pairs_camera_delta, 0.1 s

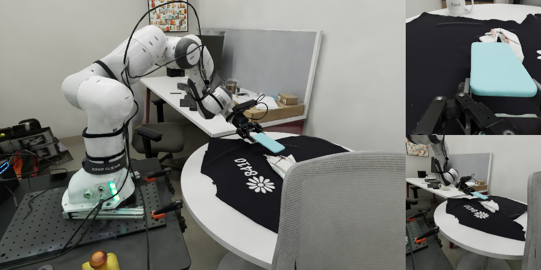R 269 20 1137, 59 63 -50, -78 29 -55, 70. Camera 576, 0 -91 -41

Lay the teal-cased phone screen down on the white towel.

position x=+30 y=+25 z=-60 rotation rx=-0.2 ry=+4.7 rz=+5.0 grip=-11
